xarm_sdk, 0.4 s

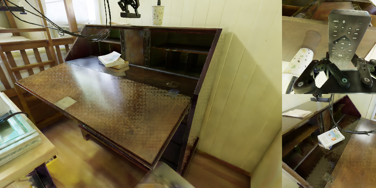R 803 -64 316, 49 -10 -87, -6 99 -15, 58. Camera -9 -693 285, 72 50 -47, 57 -82 1
arm.set_servo_cartesian([803.1, -63.8, 315.7, -170.5, 28.7, -171.9])
arm.set_gripper_position(556)

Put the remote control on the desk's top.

arm.set_servo_cartesian([858.5, -53.5, 297.7, -168.8, 28.0, -172.3])
arm.set_gripper_position(170)
